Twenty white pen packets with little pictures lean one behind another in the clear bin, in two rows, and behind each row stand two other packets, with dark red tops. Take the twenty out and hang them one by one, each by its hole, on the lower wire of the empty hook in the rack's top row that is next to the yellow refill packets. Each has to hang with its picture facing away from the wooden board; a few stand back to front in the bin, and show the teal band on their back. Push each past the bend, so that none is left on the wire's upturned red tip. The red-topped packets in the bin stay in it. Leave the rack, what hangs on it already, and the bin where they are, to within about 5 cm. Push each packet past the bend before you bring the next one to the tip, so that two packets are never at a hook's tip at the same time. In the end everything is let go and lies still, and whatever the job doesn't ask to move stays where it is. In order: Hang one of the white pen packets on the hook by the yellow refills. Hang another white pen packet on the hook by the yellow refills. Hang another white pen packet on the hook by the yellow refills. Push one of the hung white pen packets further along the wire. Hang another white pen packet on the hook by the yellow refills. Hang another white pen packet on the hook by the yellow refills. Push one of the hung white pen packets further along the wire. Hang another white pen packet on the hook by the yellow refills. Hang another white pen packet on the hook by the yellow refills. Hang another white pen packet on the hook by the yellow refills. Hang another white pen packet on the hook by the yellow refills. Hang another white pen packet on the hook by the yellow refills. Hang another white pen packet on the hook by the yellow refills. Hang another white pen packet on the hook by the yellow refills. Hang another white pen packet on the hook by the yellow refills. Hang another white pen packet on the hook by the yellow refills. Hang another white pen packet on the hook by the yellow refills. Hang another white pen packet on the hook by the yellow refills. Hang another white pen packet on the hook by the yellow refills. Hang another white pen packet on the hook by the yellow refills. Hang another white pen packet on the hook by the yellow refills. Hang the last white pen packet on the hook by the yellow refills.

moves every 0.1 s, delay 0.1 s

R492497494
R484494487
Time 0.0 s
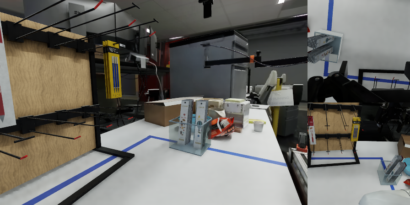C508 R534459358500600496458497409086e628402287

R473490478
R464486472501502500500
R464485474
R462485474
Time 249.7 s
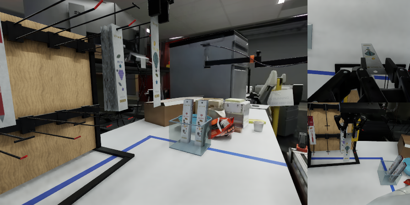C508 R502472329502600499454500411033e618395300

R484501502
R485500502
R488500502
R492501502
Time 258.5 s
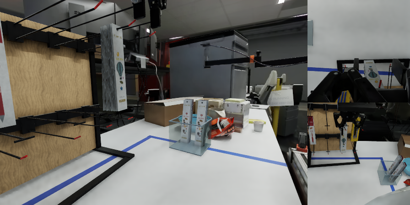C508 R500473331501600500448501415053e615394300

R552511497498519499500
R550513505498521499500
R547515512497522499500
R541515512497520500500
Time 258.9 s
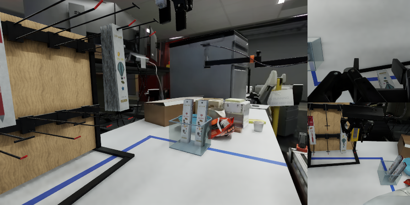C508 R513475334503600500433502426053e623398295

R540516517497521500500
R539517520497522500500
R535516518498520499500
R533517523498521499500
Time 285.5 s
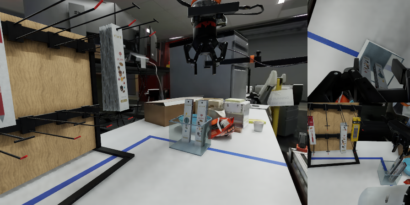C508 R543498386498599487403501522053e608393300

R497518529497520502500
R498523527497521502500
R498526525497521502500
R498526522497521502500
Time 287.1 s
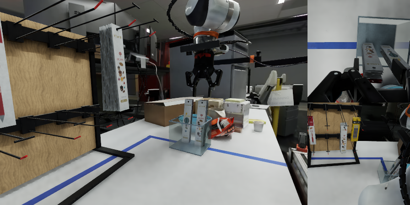C508 R546518402491598485417501556053e593392318

R495500498500505502500
R495499498500504502500
R495498498500504502500
R496499497500503502500
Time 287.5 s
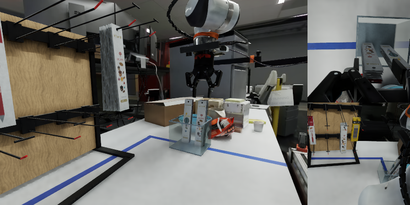C508 R546518403491598485418501557053e593392318

R497499497
R499499497
R500499497
R500500497
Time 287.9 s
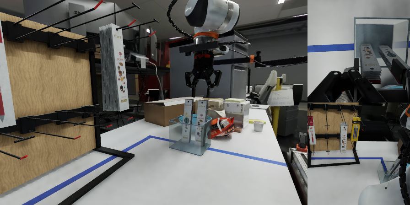C508 R545518403489598485420500559053e593392318

R500500497
R500499497
R500499497
R500498498
hold
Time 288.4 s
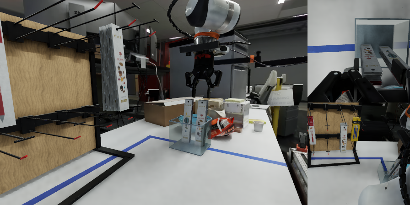C508 R545518402489598485420500559053e593392318

hold
hold
hold
hold
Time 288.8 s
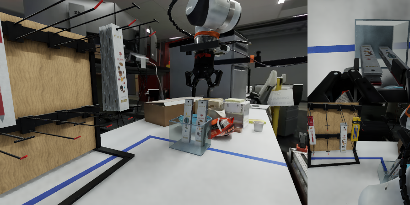C508 R545518402488598485419499559053e594392317

hold
R500506501
R501510501
R501513501
R500512502
R500512503
R501512505
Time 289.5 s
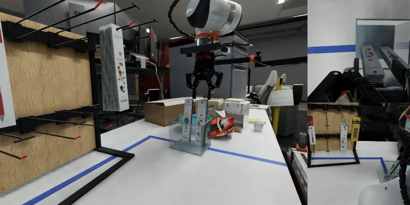C508 R545520401489598486420499560053e593392318

R501513506
R502514507
R502512507
R502509506
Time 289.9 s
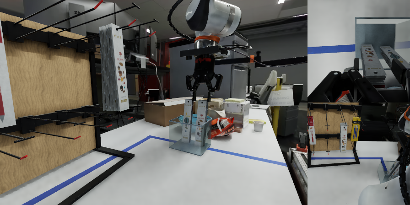C508 R545523402489598486420500560053e592392319

R502507505
R502505505
R502504505
R502504505
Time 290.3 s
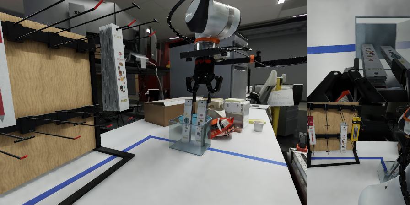C508 R546523402489598486420500560053e591392320

R501503505
R501502504
R500501504
R499499503
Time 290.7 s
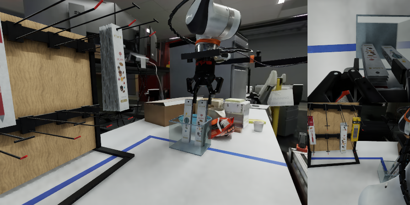C508 R546524402489598485419500559053e591392321

R498499502
R498499501
hold
hold
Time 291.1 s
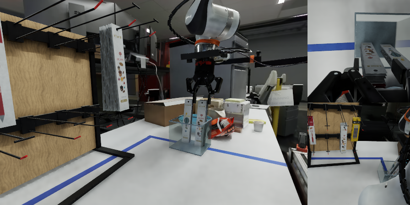C508 R546524404489598486419499559053e590392321

R499499498
R499499498
R499499498
R499499498
R500499498
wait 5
R500500499499500500460
R500500500500500500460
R500500501500500500460
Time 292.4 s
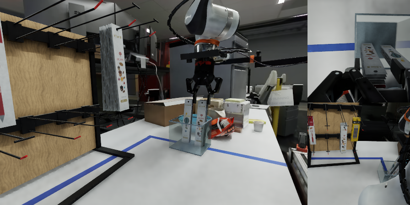C508 R546524403489598485419500559040e590392322

R500500501500500500460
R500500501500500500467
R500500501500500500467
R500500501500500500467
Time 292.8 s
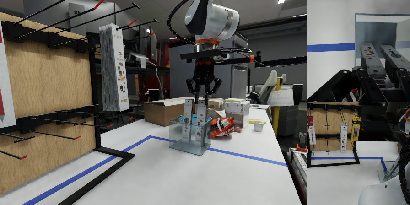C508 R546524403489598485419500559033e590392321

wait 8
R500495500
R500489499
R500475499
R500462498
R502445498
R505432498
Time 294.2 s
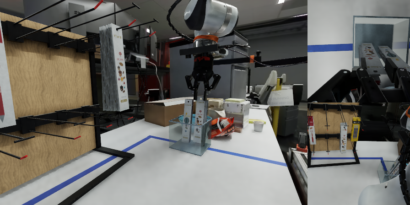C508 R545519404488598483419500558033e592392320

R506426497503499499490
R508425495503498498490
R507436489504491497490
R505448483504484496490
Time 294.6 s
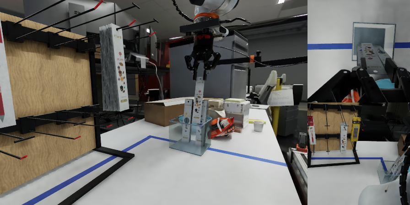C508 R545495403487598483417498555033e600391311

R501462475504478496490
R499470470505475496490
R498478466505474496490
R498482463506473497490
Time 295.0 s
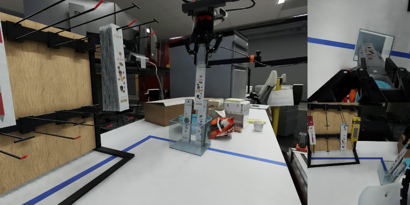C508 R543485397491598483408498538033e604392305

R498486460506473497490
R498489458506473498490
R498491457507473498490
R497492458507472499490
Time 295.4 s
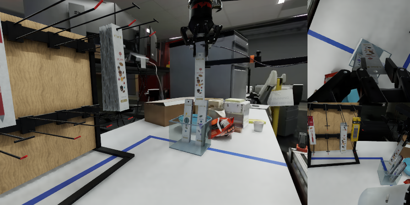C508 R539479384497599484400498509033e610393299

R495493459507472499490
R494494460507473499490
R492495461507473499490
R491496463508473499490
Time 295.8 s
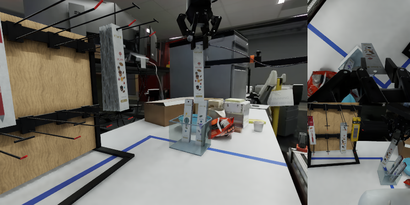C508 R535476374499599486401497485033e615395295

R489497464508473499490
R488497466508473500490
R487497467507473500490
R486497468507473500490
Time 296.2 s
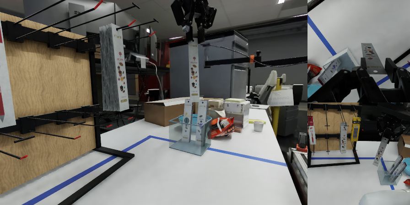C508 R527474361501599490411497455033e621397294

R485498469507473501490
R484498469507473501490
R483499470507473501490
R482499470507473502490
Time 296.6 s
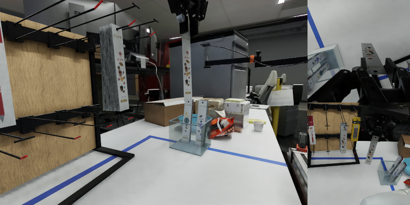C508 R521472350502600493426497433033e623398295

R480499470506474503490
R478499471506474503490
R474500470505479504490
R472500470505485504490
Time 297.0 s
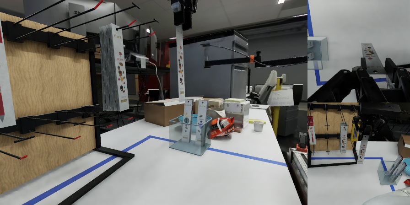C508 R515471340503600496446498416033e625398297

R471500472504490503490
R478501482503494503490
R476502489503498502490
R474503495503500502490
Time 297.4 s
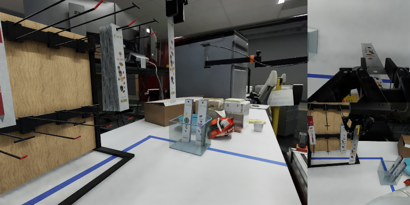C508 R510470332502600498454499411033e623397299

R473504497503501502490
R473504497502501502490
R476504497502502502490
R478503497502502502490
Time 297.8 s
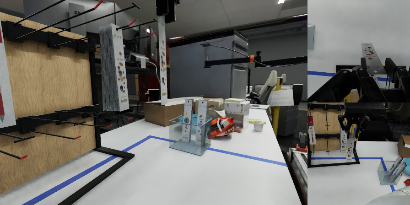C508 R505471330501600498455499411033e620396300

R480502497503502502490
R481502497503502502490
R481502497503502502490
R483502498503502502490
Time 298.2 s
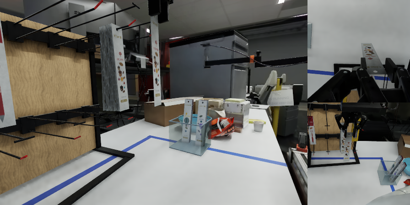C508 R502471329502600498455499411033e617395300

R486502499502502502490
R488502500502502502490
R490502501502503502490
R491502501502502502490
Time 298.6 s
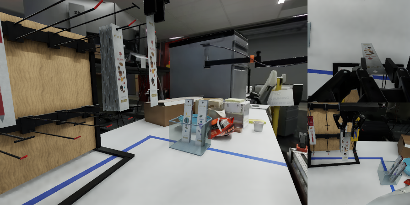C508 R501471329502600498455499411033e615394301

R491502501503502502490
R493502501502502502490
R495502501
R498502503
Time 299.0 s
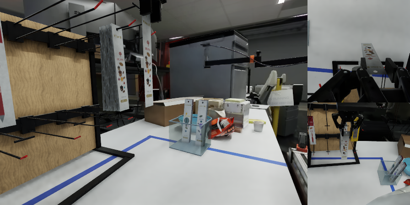C508 R498471328500600499454499411033e615394301

R500501503
R502501504
R502501503
R502501502
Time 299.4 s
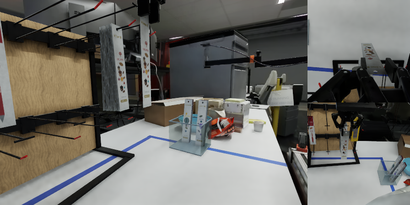C508 R498472329500600499453499412033e615394301

hold
hold
hold
hold
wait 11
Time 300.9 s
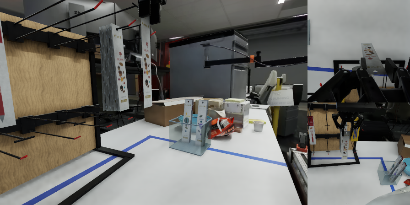C508 R498472329500600500453500412033e615394300

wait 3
R497500502
R493500503
R491500505
R489500506
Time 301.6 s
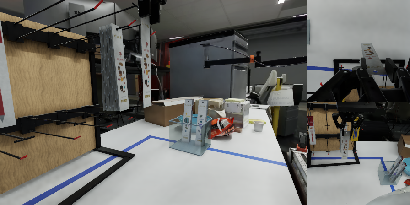C508 R498472329499600500454500411033e615394300

R489500505
R488500505
R486499505
R487498505
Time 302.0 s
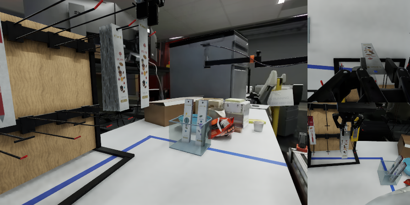C508 R497472330499600500454500411033e614394300

R486498505
R485498506
R486497505
R488497505
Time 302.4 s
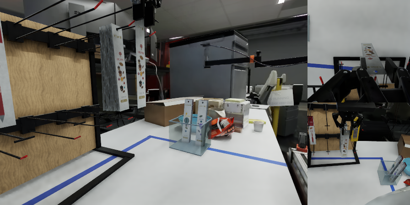C508 R495472331499600500454500411033e612393301

R490498504
R492498503
R492498502
R493497502
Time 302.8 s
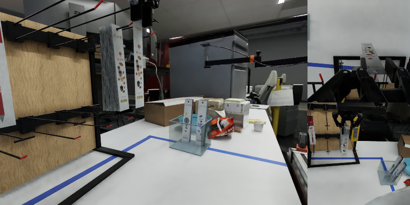C508 R494472332499600500454500411033e611393301

R494498502
R496499502
hold
hold
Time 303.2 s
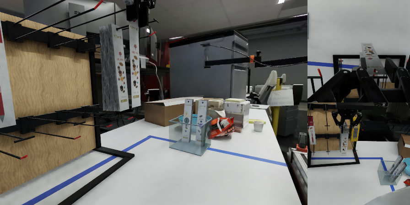C508 R492472332499600500453500412033e609393302

R502498499
R503497498
R503497498
R503498498
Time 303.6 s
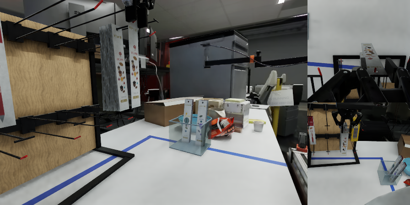C508 R492472333500600500453500412033e608392302

R502498498
R501498499
R501498499
R501498499
R501498499
R501499499
hold
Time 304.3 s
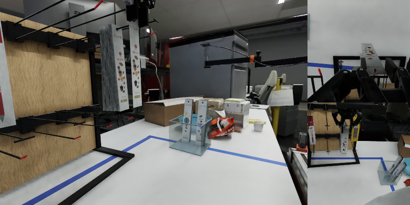C508 R492472332501600500454500411033e607392303

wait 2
R494503503
R488507506
R479507511
R470508515
R464508518
R460507520
R464505517
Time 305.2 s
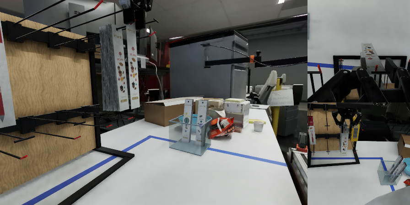C508 R490473334501600499453500412033e604392304

R471503513
R480503509
R485502507
R488502506501500501520
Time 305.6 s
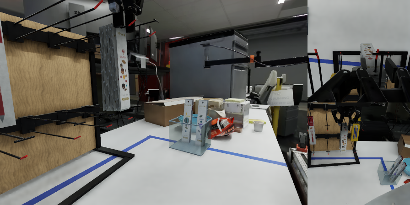C508 R484474337501600499453500412033e599391306

R490502505501500501520
R492502504501500501520
R497504502500500500514
R502507500500500499506
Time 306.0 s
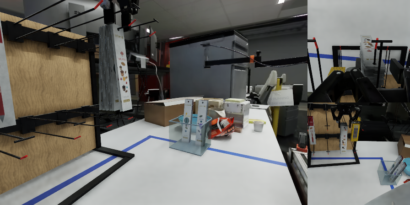C508 R481472338498600500453500411053e597391306

R504507498
R513505493
R523503488
R536501482
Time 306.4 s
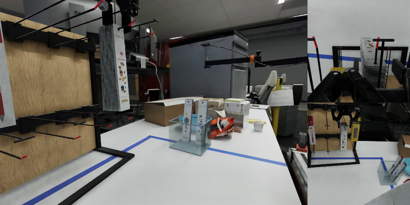C508 R481474338500600500454500411053e598391306

R548499477
R550497476
R556497476499505500500
R560499477498510499500
